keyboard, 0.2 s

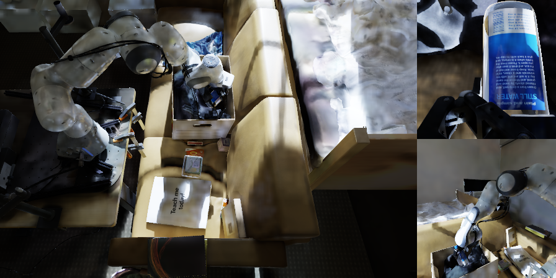R 58 1185 888, 13 96 23, -47 -15 87, 77. Camera 1063, 0 89 46, 100 0 0

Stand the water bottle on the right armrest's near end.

> r1 x33
